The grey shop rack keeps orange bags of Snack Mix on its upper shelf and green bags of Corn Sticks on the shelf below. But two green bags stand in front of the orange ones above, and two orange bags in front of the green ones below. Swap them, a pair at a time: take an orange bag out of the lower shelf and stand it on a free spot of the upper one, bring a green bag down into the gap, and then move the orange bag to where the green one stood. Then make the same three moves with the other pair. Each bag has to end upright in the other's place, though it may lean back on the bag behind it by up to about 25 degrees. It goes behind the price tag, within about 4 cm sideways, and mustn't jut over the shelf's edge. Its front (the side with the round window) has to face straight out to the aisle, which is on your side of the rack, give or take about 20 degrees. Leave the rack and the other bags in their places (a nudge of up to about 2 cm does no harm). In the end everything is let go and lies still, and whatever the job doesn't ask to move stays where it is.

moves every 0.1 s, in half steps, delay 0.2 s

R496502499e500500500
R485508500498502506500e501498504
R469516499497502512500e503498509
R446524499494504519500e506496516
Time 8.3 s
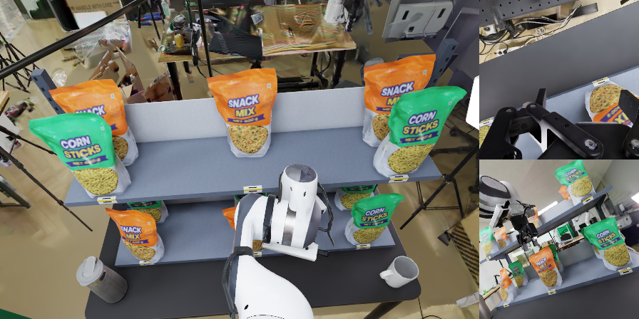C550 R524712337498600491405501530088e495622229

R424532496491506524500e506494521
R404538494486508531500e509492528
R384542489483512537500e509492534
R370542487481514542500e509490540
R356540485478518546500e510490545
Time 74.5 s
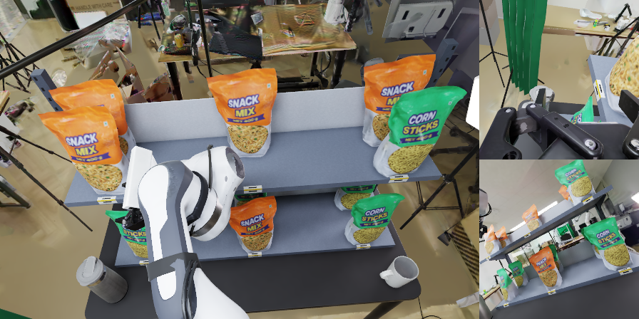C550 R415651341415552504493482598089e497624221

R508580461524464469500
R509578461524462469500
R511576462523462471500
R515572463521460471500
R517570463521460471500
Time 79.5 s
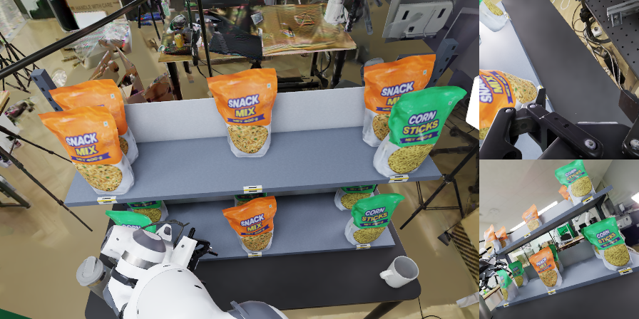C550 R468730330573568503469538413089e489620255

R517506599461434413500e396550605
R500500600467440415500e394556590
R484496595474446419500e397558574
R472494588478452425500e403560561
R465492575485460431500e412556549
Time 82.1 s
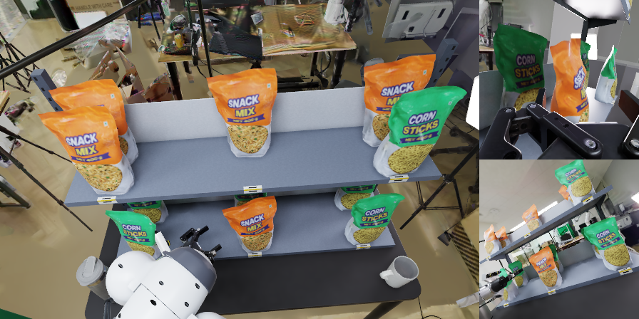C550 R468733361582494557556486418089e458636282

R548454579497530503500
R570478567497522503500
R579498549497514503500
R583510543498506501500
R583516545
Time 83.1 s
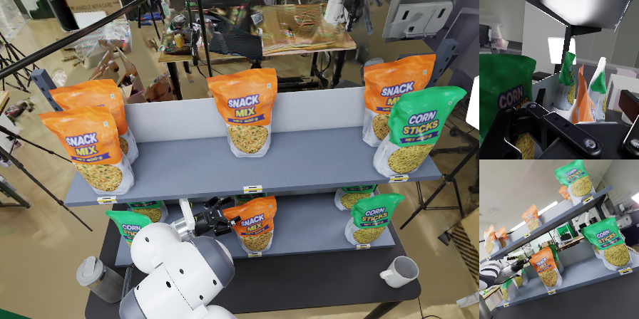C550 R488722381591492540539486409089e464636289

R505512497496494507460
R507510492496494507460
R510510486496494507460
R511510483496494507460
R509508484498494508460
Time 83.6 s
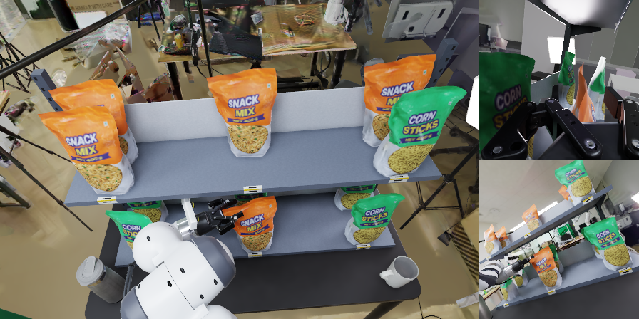C550 R489722381591492540538486409055e465636289

R508506486498494508460
R495504482500494508469
R483504478500494508477
R483504480500494508484
R487476480500496508486
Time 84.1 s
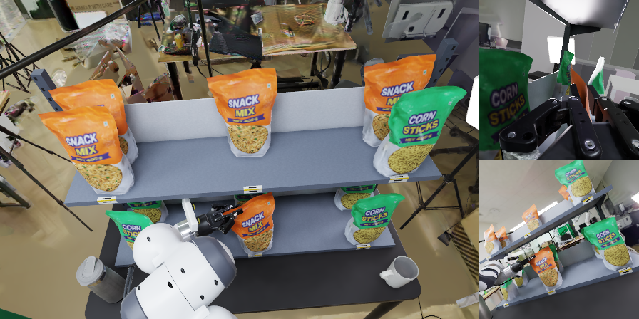C550 R489723380591492540539484409016e465635288

R494450477500496508487
R500450479500498508487
R506456481500500506490
R508468481
R509478484
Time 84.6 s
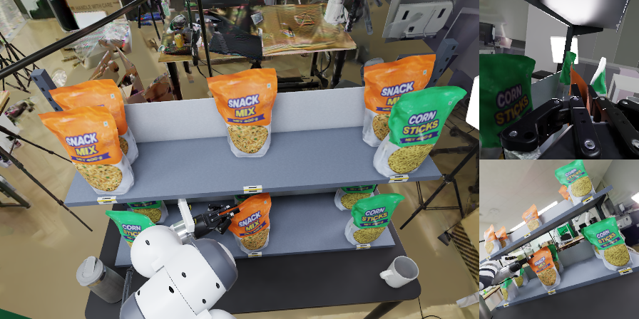C550 R487721379590493542541486410013e466634286

R507484483
R506486485
R506486487
R505488489
R504492493
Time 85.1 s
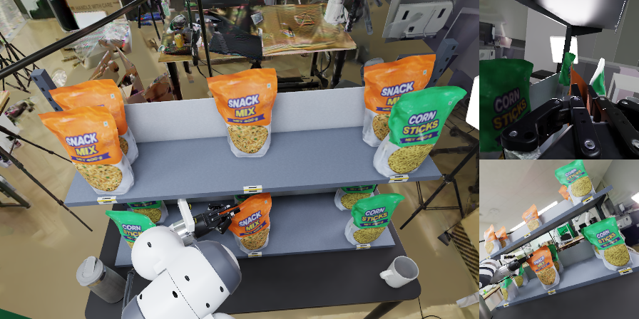C550 R487718378590494542541486410013e468632284

R503496497
hold
R501504502
R501504504
R501504504
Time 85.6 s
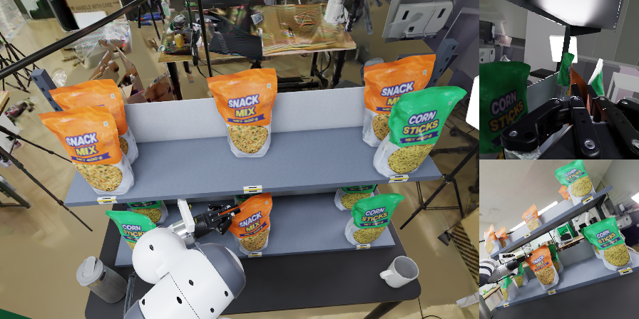C550 R488716376590495542541486410013e470630282

R499504504
R499504504
R497504503
R497504503
R500502479
R505498456
R509494428
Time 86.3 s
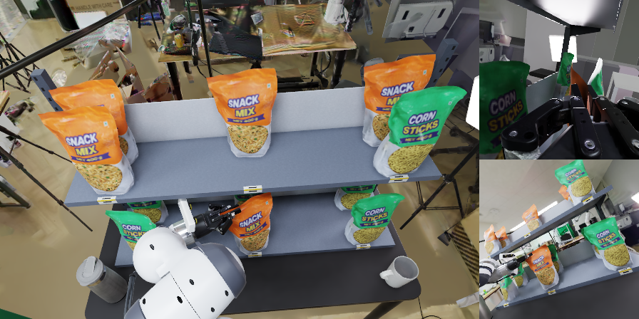C550 R488716376591495542541486410013e470630282

R513488406
R512482416
R514468412
R515458408506496502490
R515460423506496502490
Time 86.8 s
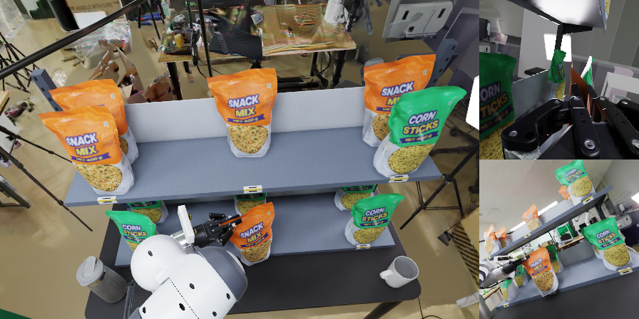C550 R489718366591495541540483410013e471628279

R515434429505496504490
R517408436505496504490
R517374451
R517350463
R516336475
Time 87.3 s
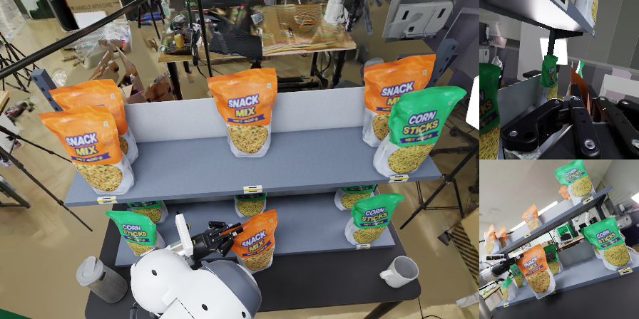C550 R490709355591493541540485410013e479623269

R515330484
R514330489500494500490
R512332493501492498490
R509332497501492498490
R506332500501492498490
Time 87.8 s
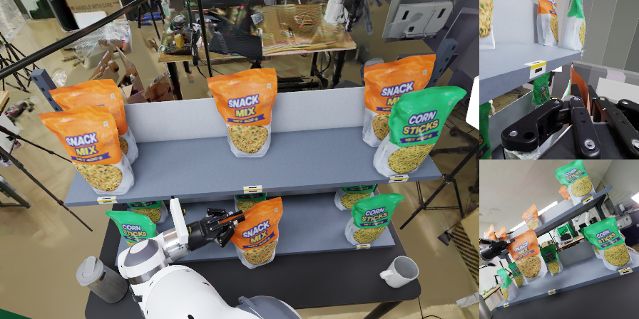C550 R493681352592495539538486409013e496619254

R503332503501494496490
R501332504501494496490
R500332506501494496490
R500332506501494496490
R500332508501494496490
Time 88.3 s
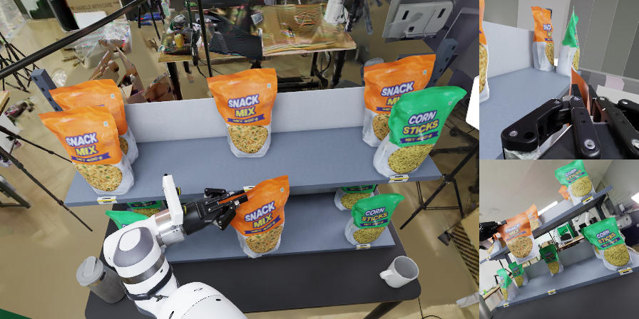C550 R495652351592495540539485409013e509620242

R500330508501496496490
R499330510501496496490
R499330512502496494490
R497340530502496494490
R496350549502496494490
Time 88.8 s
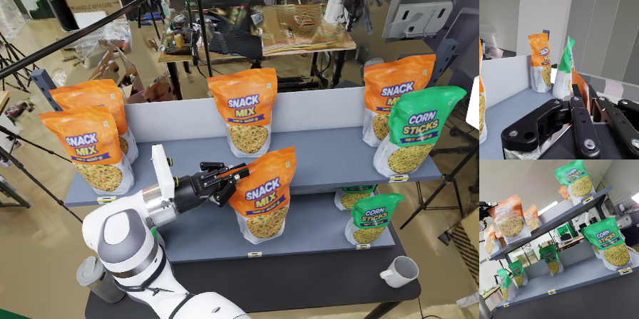C550 R497623350591496541540485409013e514621237

R491394579502496494490
R487434609502496494490
R482466616502496492490
R478486625502496492490
R476492629502494492490
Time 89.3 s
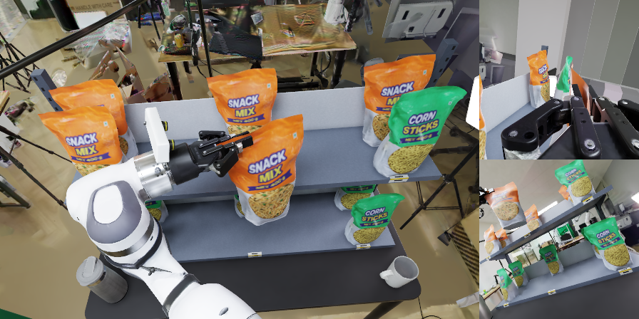C550 R499604355592496540539485409013e512621239

R477492618504494493490
R479492621506494493490
R478494625507494496490
R478492617507492496490
R479494621507494496490
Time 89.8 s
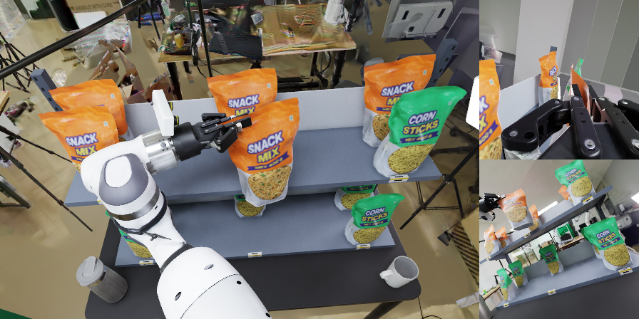C550 R499606371592496539538482409013e504619248

R478494623507494496490
R480494617507494496490
R481504592507492496490
R481512565507492496490
R481514544507492496490
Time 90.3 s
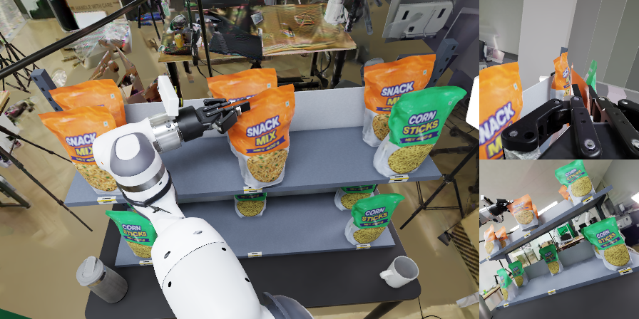C550 R498608386592496539538482409013e497619258

R482512534507492496490
R485512531507492498490
R488514528507492498490
R486516525507492498490
R487518523506492495490
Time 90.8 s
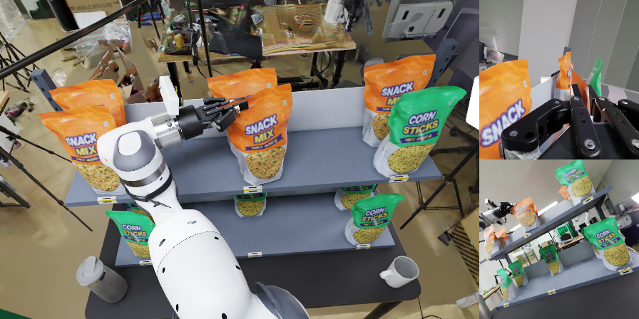C550 R497611390592495538537483409013e494619261

R480516519506492493490
R476512516508492494490
R471508512509492492490
R468502509509492490490
R465502506510492488490
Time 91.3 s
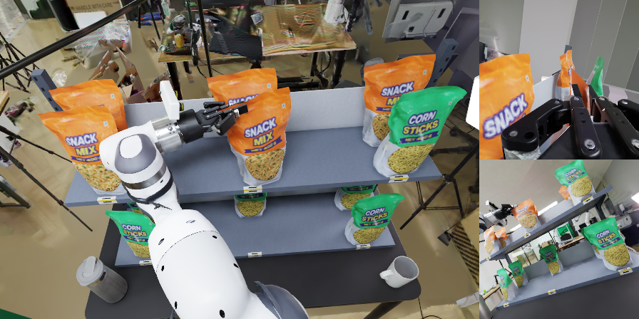C550 R496614391592494539537483409013e494619261

R465502506510492488490
R469500507509494490490
R474500509509494492490
R478498510508494494490
R480498513508494494490
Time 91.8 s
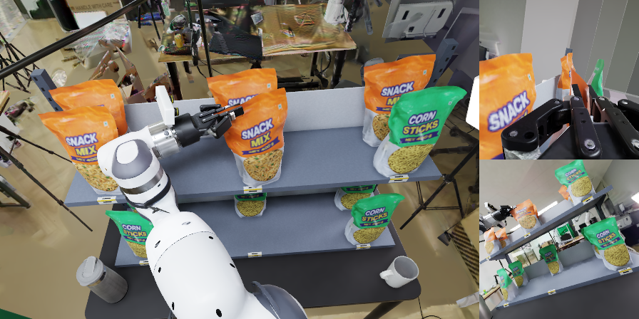C550 R494615390591491539538483409013e493619261

R480498513508494494490
R480498513508494494490
R482498511506494495490
R489496509503496497490
R496496507
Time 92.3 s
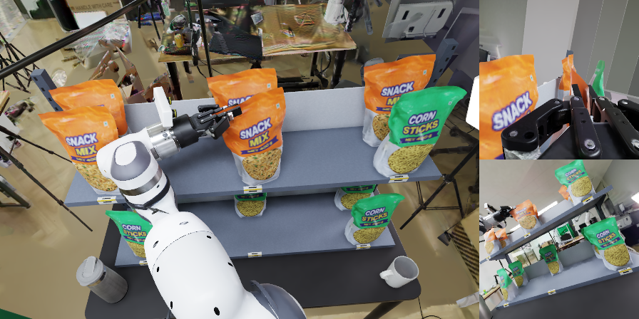C550 R492615390591489540538484409013e493619261

R501496504
R503496503
R503498503
R501498502
hold
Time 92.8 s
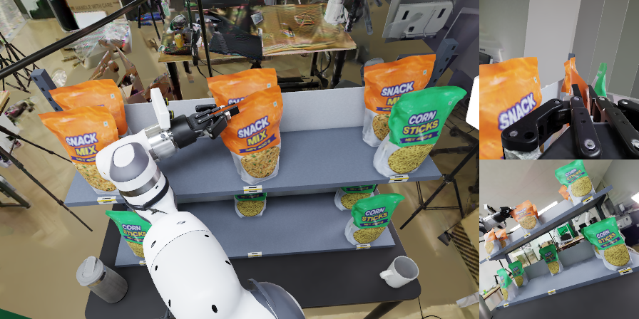C550 R491615391590487541539485409013e492619262

hold
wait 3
R501504502
R502510501
R502510501500500500539
R502510501500500500539
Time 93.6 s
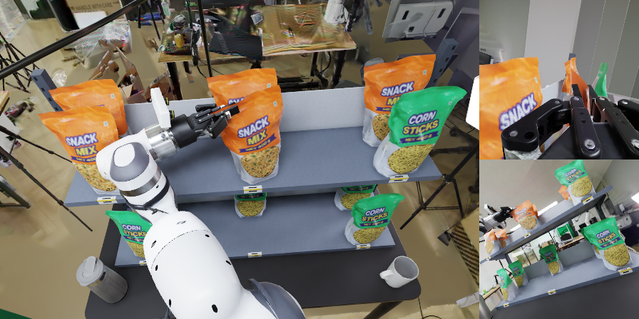C550 R491615391590487541539485409013e492619262

R500510500500500500538
R502516499498500501529
R502518499498500501521
R502518499498500501512
R502516499
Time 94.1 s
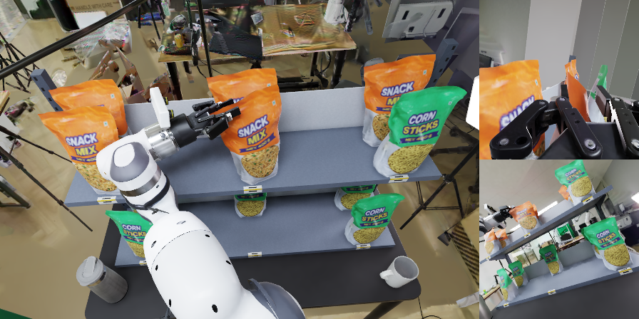C550 R491614391590486542540485409043e492619262

R502516499
R502514499
R502510499
R502506499
R502504499
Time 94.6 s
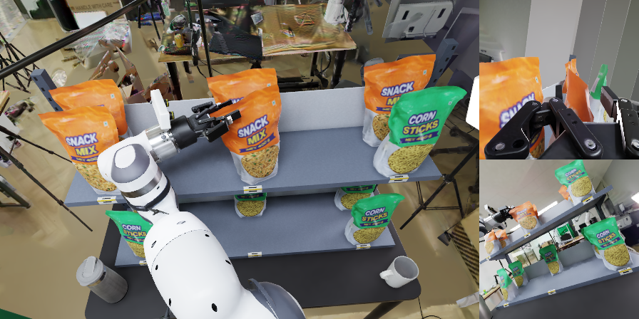C550 R491616391590485542539484410052e492619262

hold
hold
R477498487501498502537
R453498476501496502537
R427498464499496502535
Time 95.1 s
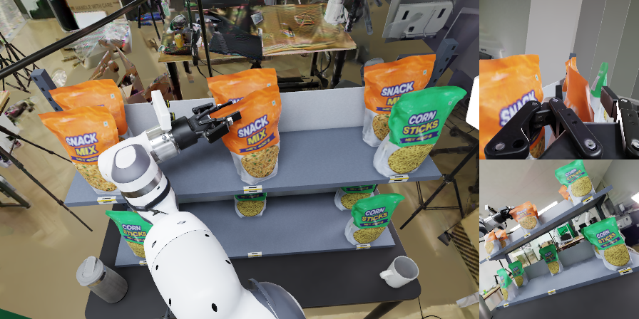C550 R491617391590486542540484410053e492619262

R411496455500496500526
R409496448501498498518
R410494446501500498509
R412494447501500498500
R411496449
